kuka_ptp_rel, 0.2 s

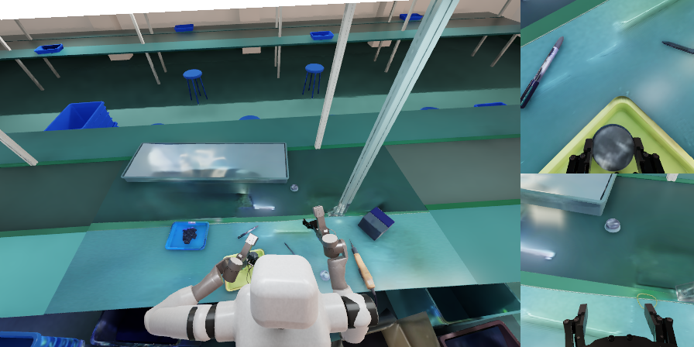R joints -7 14 2 -125 5 60 7, 475 -244 158, 82 9 -56, 13 -99 4, 70. L joints -11 50 50 -132 -74 52 44, 327 92 66, 48 -34 -81, -57 -82 1, 49. Camera -92 43 1219, 66 -2 -75, -6 -100 -3

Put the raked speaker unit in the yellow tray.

L: PTP_REL {A1 0.04, A2 1.14, A3 3.38, A4 0.28, A5 3.16, A6 -2.99, A7 -1.21}
L: GRIP(5.5)
